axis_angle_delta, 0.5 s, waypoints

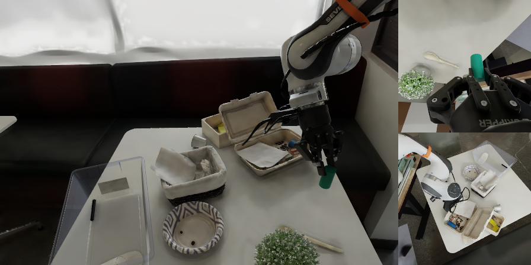R 366 -99 112, -49 32 -81, -55 -84 0, 28. Camera 275 467 581, 56 -61 -56, -77 -64 -8

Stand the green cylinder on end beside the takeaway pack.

position: -0.1 -0.1 -3.6; rotation: 0.55 0.78 0.29 3.1; gripper: 0.0
